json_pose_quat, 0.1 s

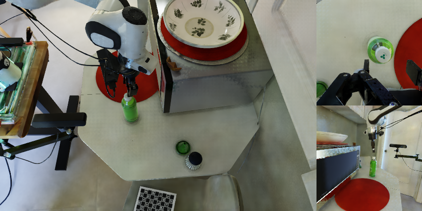R 646 -227 259, -16 -5 -99, -28 96 0, 62. Camera 735 -716 1018, 3 47 -88, 100 -4 1
{"arm": {"position": [0.646, -0.227, 0.259], "rotation": [0.083, 0.143, -0.986, 0.011], "gripper": 0.062}}

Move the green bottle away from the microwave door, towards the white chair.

{"arm": {"position": [0.643, -0.230, 0.232], "rotation": [0.081, 0.143, -0.986, 0.013], "gripper": 0.061}}
